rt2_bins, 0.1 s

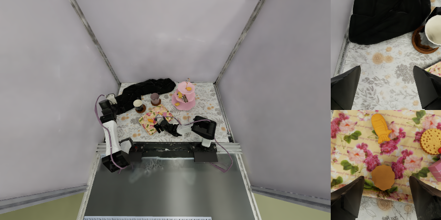R 197 79 43, 55 65 -52, 77 -64 1, 72. L 264 397 223, 79 18 -59, 22 -97 0, 83. Camera -168 3 961, 49 2 -87, 0 -100 -2

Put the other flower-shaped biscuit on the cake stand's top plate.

0 128 129 126 128 128 128 42 128 128 128 128 128 128 8
